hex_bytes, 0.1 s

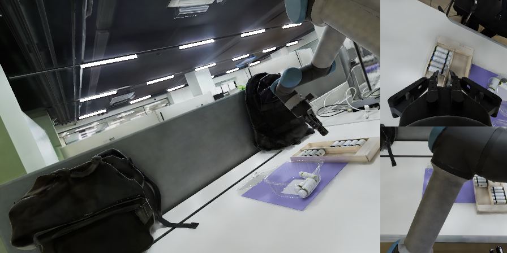R 513 283 885, 23 89 -39, -62 -18 -77, 28. Camera 381, -2 5 100, 93 37 0

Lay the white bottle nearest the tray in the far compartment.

8028077F38017FE7F8AA9
